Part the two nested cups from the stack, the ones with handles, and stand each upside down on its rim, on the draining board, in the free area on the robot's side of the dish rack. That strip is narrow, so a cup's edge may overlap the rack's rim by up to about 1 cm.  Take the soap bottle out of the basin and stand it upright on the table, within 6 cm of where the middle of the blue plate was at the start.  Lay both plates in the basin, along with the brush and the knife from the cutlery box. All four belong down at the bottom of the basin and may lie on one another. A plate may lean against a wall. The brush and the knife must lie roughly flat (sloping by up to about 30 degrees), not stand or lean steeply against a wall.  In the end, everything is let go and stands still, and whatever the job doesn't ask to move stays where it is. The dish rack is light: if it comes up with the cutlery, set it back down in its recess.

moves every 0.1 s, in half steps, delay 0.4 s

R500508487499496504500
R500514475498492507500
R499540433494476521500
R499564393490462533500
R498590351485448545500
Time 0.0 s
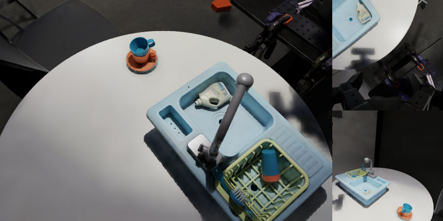C563 R580602384497600499501501600085

R499606322483438552500
R503614308483434556500
R505618303481432559500
R507614308483434556500
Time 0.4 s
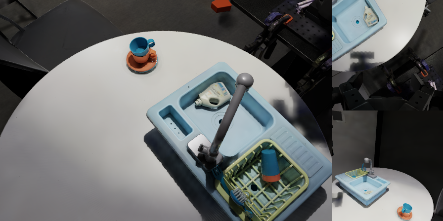C563 R580605377489599497493503600085

R509612316482436554500
R510592350487446544500
R510576381489456537500
R511554423493470523500
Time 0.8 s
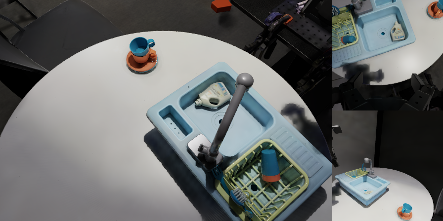C563 R578618355469594484466505594085

R509536455496482514500
R508524479500490506500
R506516492
R506512498
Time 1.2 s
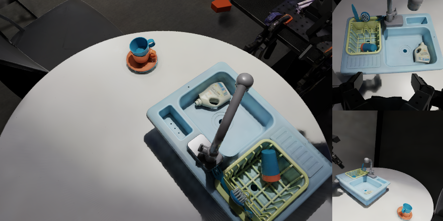C563 R578628335456584469445502583085

R504510501
R504508501
R503506501
R503504501
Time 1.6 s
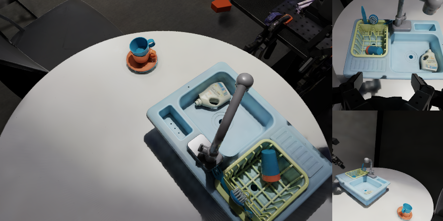C563 R579631331454582465440501580085

hold
hold
hold
hold
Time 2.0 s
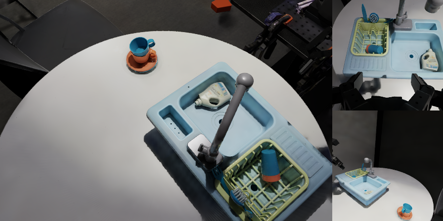C563 R579632331455582466440500580085

R490502489497500503460
R482504478496500506460
R459514446489500512460
R441520416485498518490
R415528382479496526466
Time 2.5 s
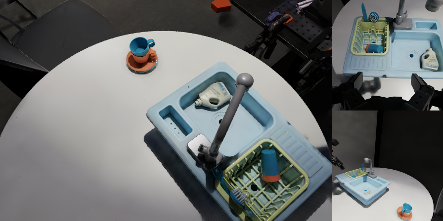C563 R579632331455582466440500580085

R398536354474496531480
R386542337471494535494
R378546327470494537500
R378554333473494534500
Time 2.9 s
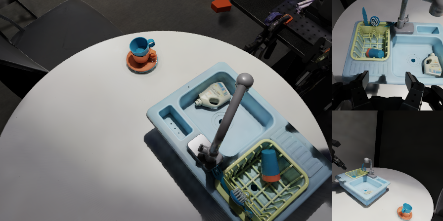C563 R576634326452579463439500579058

R381562341476494531500
R393568366482496523500
R405572390489498516500
R426562421492498509500
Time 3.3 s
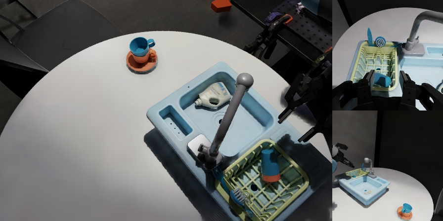C563 R563639308443568454438500578044

R443550443496500506500
R461532464
R474518479
R484508489
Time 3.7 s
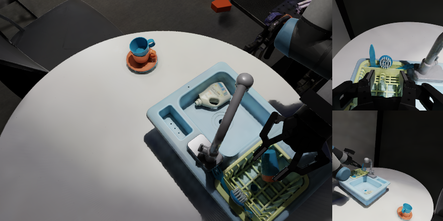C563 R550647291437558448436500577044

R490502495
R491500497
R493498498
R494498500
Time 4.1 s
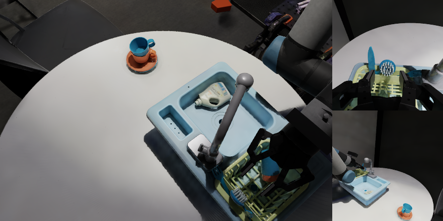C563 R545652286437556447436500577044

hold
hold
hold
hold
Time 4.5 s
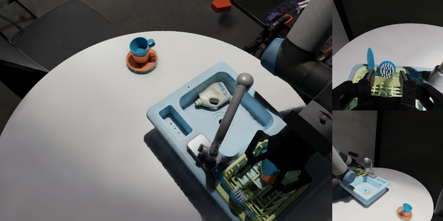C563 R544652285436556447436500577044

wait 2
R499506496
R493510492
R481522481
R472532471
R467536469
R467534469
R473528475
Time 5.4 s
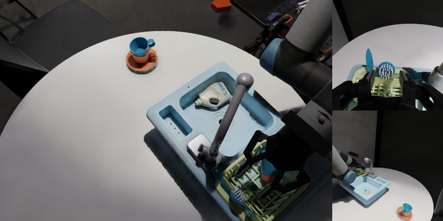C563 R543653285436556447436500577044

R479522482
R486516488
R491510492
R494506496
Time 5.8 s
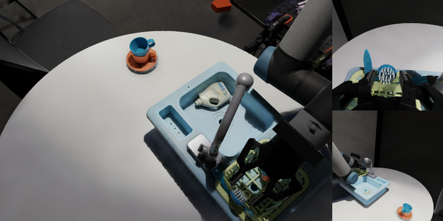C563 R540656282436556447436500577044

R497506499
R497504499500498500460
R498504501500498500460
R498504501500498500460
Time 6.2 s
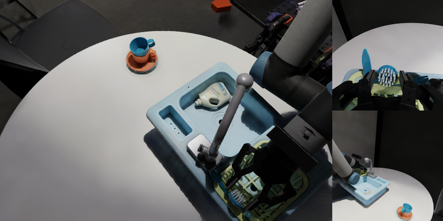C563 R538658280436556447436500577044

hold
R500502500500500500462
R500502500502500499464
R500502500502502499464
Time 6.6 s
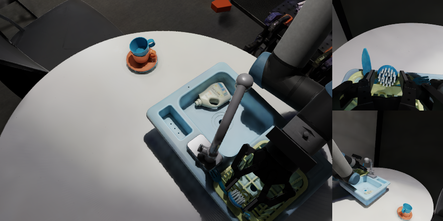C563 R538658280436556447436500577041

R500502500502500499464
hold
hold
hold
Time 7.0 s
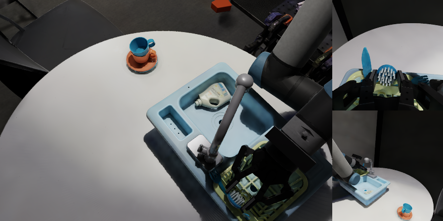C563 R537658280436555446435500576036

hold
R503502501498498501490
R503502501498496501490
R504500501492486507490
R505498503489478512490
R507496502484470516490
R507494502481466519490
